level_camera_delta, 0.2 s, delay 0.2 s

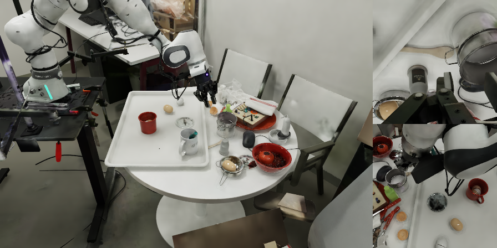R 115 653 1064, 33 93 -19, 74 -13 66, 37. Camera 828, 0 59 81, 100 0 0

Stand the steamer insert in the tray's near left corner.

R537515478504494498499
